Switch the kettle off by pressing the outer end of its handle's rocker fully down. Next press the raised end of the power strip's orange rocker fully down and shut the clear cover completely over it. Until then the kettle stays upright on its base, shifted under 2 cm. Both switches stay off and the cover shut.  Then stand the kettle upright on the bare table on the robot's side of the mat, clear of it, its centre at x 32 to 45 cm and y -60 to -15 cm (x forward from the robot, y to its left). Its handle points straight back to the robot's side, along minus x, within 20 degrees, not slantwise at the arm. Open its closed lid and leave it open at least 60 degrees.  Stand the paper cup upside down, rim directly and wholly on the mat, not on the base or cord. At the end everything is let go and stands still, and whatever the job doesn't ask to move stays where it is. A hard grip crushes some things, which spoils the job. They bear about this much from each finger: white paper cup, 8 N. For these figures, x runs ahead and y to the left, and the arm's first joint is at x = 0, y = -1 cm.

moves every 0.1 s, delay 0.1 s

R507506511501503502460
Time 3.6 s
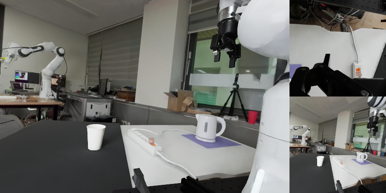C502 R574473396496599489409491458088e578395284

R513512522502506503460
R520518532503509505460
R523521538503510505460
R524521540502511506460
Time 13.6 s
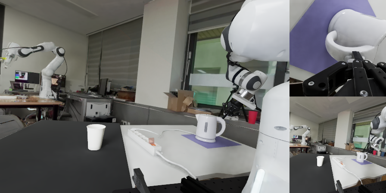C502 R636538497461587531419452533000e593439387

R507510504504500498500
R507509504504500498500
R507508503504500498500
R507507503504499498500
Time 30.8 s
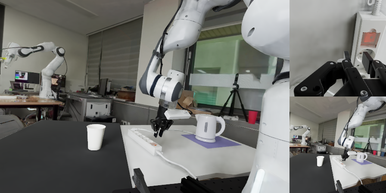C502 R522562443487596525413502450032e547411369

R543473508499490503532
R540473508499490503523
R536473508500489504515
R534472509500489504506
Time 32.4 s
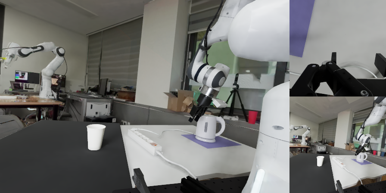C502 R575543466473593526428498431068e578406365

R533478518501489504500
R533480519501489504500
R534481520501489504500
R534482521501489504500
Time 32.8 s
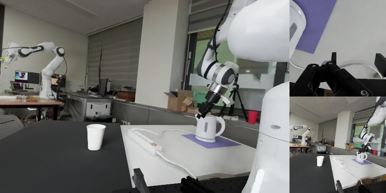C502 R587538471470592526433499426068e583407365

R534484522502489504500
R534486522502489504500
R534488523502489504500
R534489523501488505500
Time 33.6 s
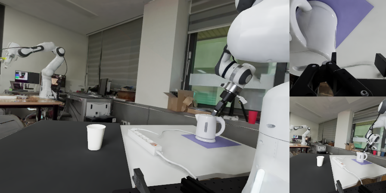C502 R613534483462589525443499418068e596418372

R535493527502488504500
R536493527502488504500
R534493527502488504500
R530493525502489504500
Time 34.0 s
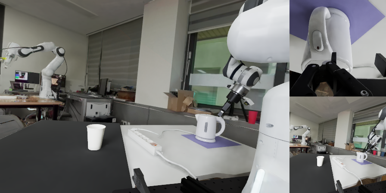C502 R626534489459588524448499414068e603428376

R524493522502489504500
R513492517502491503500
R509491515502491502500
R506490513502492502500
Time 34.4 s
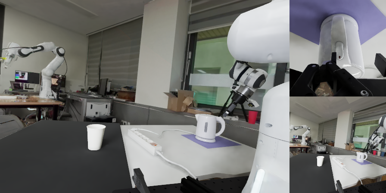C502 R634535494455587523452498412068e608439380

R505488511502492502500
R504488509501492502500
R503488508501493501500
R502488507501493501500
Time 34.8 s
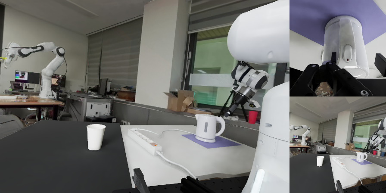C502 R638535497454586522455499411068e610448382

R501488507501493501500
R501488507501493501500
R499488506501494501500
R497489504501495501500
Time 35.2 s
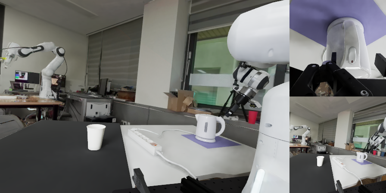C502 R641535498453586522457499410068e611454383

R494488503501496501500
R492487501500496501500
R491486500500496501500
R490485500500496501500
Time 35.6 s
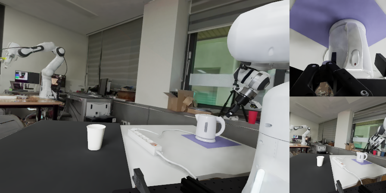C502 R642536499453586522457500410068e612458383

R491487500500496501500
R492492500500497501500e497501502
R494496500
R497500500
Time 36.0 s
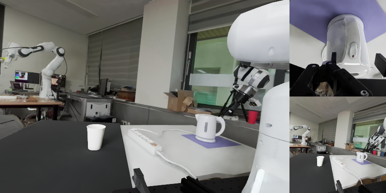C502 R641532499452585521459499409068e611458384

hold
hold
hold
hold
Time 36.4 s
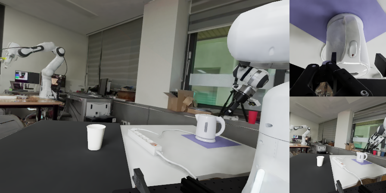C502 R640532499452585520460499408068e611458384

hold
hold
hold
hold
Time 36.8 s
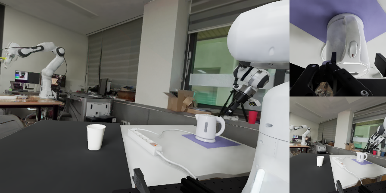C502 R640532499451585521460500408068e611458384

R492512502
R486522503
R487522503
R488525506
R490523508
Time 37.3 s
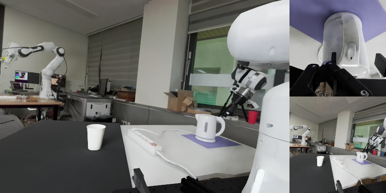C502 R636536499450585519461498408068e610458384

R492522509502502498500
R495516508502502498500
R496514507
R497511507
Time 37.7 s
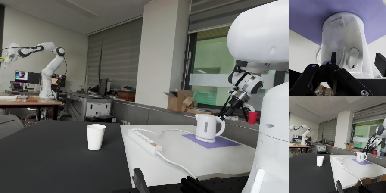C502 R633542500450585519461498408068e609459385

R498511507
R498511507
R498510507
R498510507
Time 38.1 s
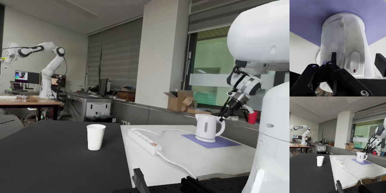C502 R632544500451585519461498408068e608460386

R498510507
R498510507
R499508507
R500505506
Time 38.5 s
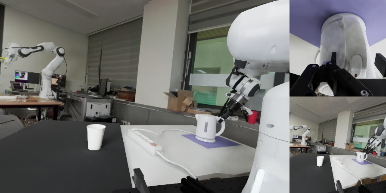C502 R630547501451585519461498408068e608461386

R501503506502502499460
R502502506502502499460
R502502506502502499460
R502502506502502499460
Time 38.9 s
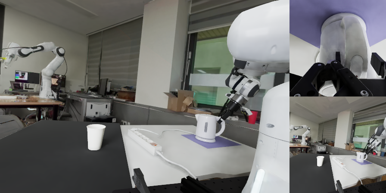C502 R630547501451585519461498408052e608461386

R501502504501501499460
R499502503501501500462
R499501502500500500470
R499500501500500500479
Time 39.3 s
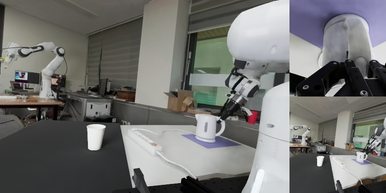C502 R631548502452585520460499408020e607461386

R499500500500500500482
R499500500500500500482
R499500500500500500482
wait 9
R501495499
R501489499
R501480499
R501471499
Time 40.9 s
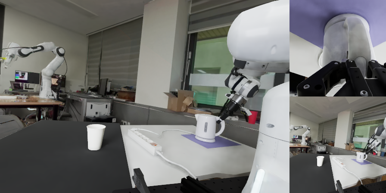C502 R630548503452585521460500408018e607461386

R502460498
R503450496
R507452486499504501490
R510458474499507501490
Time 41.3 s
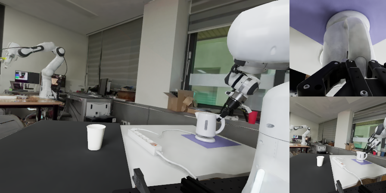C502 R631543503453585522460501408018e607457386

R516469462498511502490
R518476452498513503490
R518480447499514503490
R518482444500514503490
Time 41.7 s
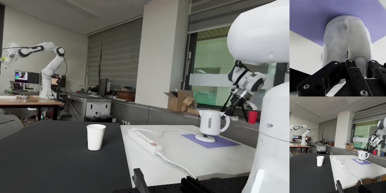C502 R636539496456586525452501412018e608444381

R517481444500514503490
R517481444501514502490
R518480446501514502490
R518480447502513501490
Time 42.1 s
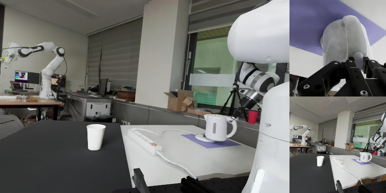C502 R642539482459586530440499420017e609430374

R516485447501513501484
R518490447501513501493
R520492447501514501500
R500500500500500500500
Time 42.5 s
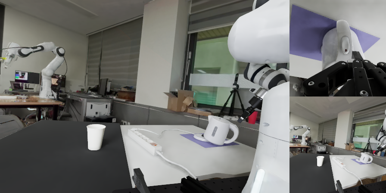C502 R647538469462586535431499428000e608420366

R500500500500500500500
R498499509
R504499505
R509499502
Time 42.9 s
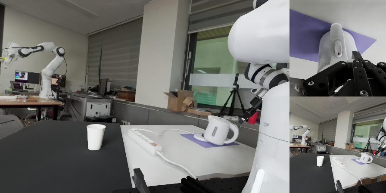C502 R645539466463586535430499428000e607418365

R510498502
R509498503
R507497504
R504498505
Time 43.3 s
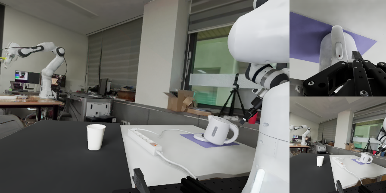C502 R646539466463586535430499429000e607418365

R500499504
R498500503
R497500502
R497499500
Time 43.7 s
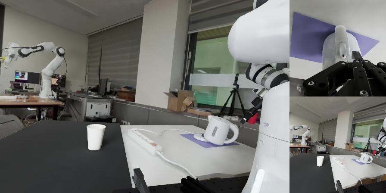C502 R648538467464586536429500429000e607419365

R498499499
R499498499
hold
hold
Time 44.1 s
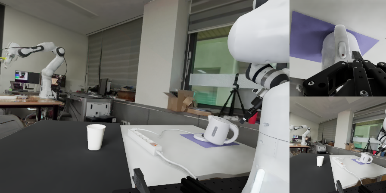C502 R647538467463586536429500429000e607419366

hold
hold
R503501501503499502540
R506502503506498504540
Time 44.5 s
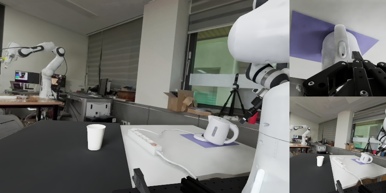C502 R647538467463585536429499429001e608419366

R509503505510496506540
R512504506512495507540
R511504505510496505540
R510504506510496505540
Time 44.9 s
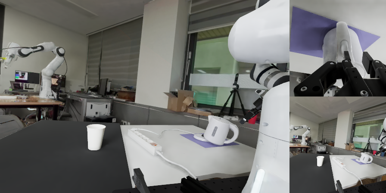C502 R648538468459582540430500428028e610421365

R508503508510495505532
R506501508510495504523
R508502508510496504515
R509502508511496505506
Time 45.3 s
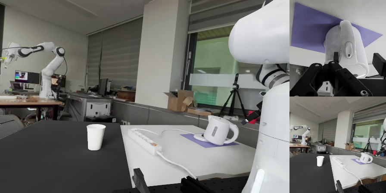C502 R651540469453576545432501427065e615425365

R508502507511496505500
R507501506508497503500
R505501505506497501500
R502499504505498500500
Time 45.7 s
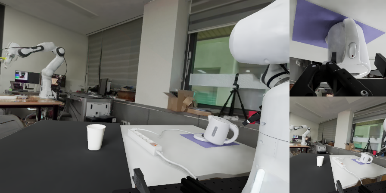C502 R653540470449571549433503425068e618428364

R500498504504498500500
R500498503504498500500
R501499502503498500500
R502499500
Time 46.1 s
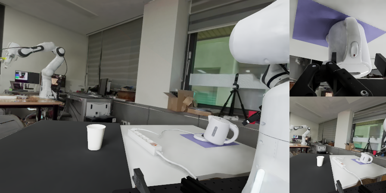C502 R653540471449570549434504425068e619429364

R502500500
hold
hold
hold
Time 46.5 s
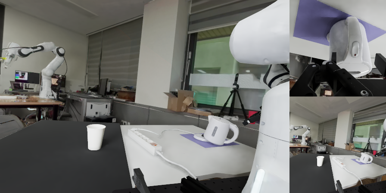C502 R653540471448569550435506424068e620430364

hold
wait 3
R492508502
R484514506
R478521510
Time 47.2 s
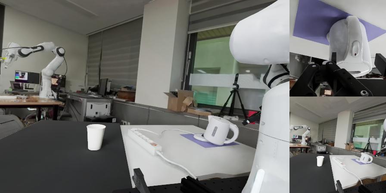C502 R653540471448569551435506424068e620430364

R476526513
R484521511
R488520511499501497500
R491517511500502497500
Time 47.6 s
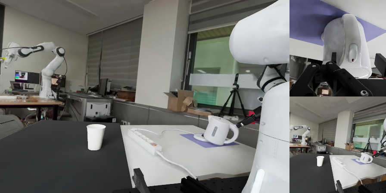C502 R645546474445568548437504423068e620433366

R493516512500502497500
R496512511501503497500
R498512511501503497500
R499511511501503497500
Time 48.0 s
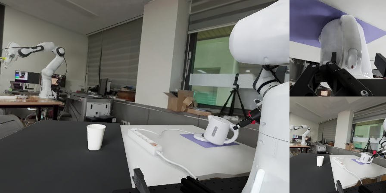C502 R642549476445569548437504422068e619435368

R499510511501503498500
R498510512501503498500
R498510512501503498500
R498510512501503497500
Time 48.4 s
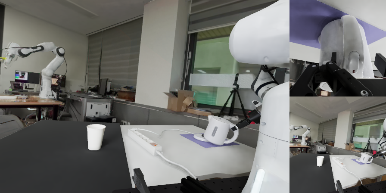C502 R641551477445568548437504422068e619436369

R499509511501503497500
R500507509501503497500
R502505508501503497500
R503504507501503498460
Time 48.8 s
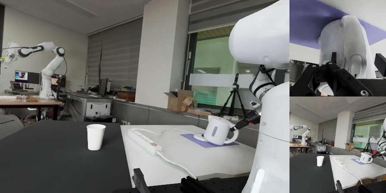C502 R640553478445569548437504422068e619437370

R503504506501503498460
R503504506501502498460
R502504505500502498460
R501503503500501498460
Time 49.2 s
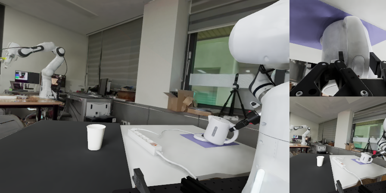C502 R640554479446569549436505423043e619438370

R501501501500501499462
R501500499500500499471
R500500499500500500480
R500499499500500500482
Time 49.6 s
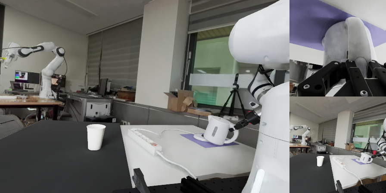C502 R641554480448569550435506424018e619438371

R500499499500500500482
R500499499500500500482
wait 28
R499494500
R499489500
R500484497499500499490
R501479496498501499490
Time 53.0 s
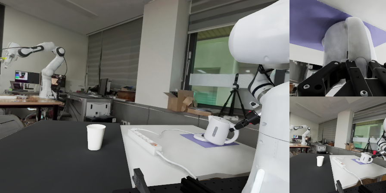C502 R641554480448570550435506424018e618437370

R505476489494502497490
R508475483491504495490
R510476476488506493490
R512477472486508492490
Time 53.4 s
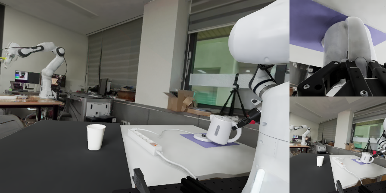C502 R643550476451573547435505425018e616432369

R513480469487509492490
R514483466488510492490
R515487464491512494490
R516490462492513495490
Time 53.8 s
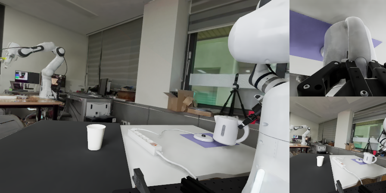C502 R647546466459581541430501429018e611423366

R517493460495513497490
R518494460497514498490
R518493462499515499490
R519493462500515500490
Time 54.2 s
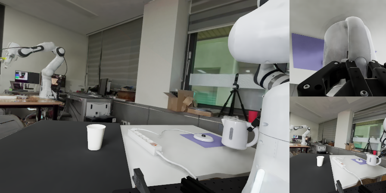C502 R653546453467585540422499437018e609417362

R519492463501514500490
R520491463502514499490
R520491464502513499490
R520491464502513499490
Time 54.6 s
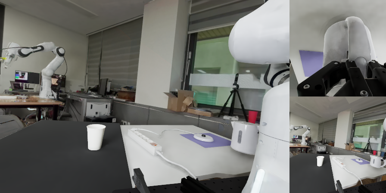C502 R658547440472585544414498449018e609412357

R519492467502512499490
R517492472502511498490
R514492481502508498490
R510497490502506498490
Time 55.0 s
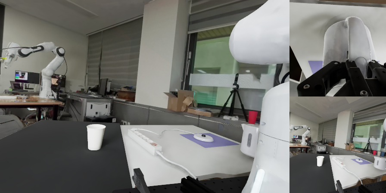C502 R663548428477585547409498460018e609409352

R508500497502504498490
R507500502502502498490
R506502505
R507503508
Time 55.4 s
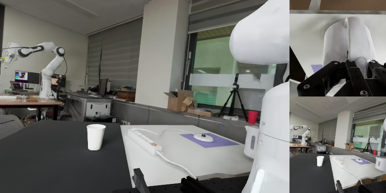C502 R664549424479585548407498463018e609409351

R507504509
R508506509
R508507510
R508508511
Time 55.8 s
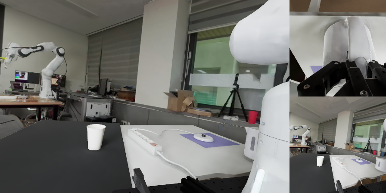C502 R663550423479585548407498463018e609409351

R509508511
R509506512
R510503513
R510502513
